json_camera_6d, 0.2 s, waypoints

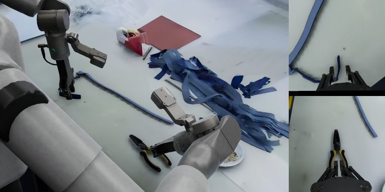R 31 135 1138, -43 20 88, 80 -38 47, 6. L -231 -10 1366, 9 79 61, -9 62 -78, 30. Camera 871, 0 -78 -63
{"right": {"position": [0.031, 0.135, 1.138], "rotation": [-0.428, -0.904, -0.001, 0.797, -0.378, 0.471], "gripper": 0.006}, "left": {"position": [-0.231, -0.010, 1.366], "rotation": [0.992, -0.013, -0.128, -0.092, 0.617, -0.782], "gripper": 0.030}}

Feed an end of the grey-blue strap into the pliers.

{"right": {"position": [0.031, 0.135, 1.138], "rotation": [-0.426, -0.905, -0.003, 0.798, -0.377, 0.471], "gripper": 0.005}, "left": {"position": [-0.233, -0.009, 1.369], "rotation": [0.992, -0.009, -0.129, -0.096, 0.622, -0.777], "gripper": 0.030}}
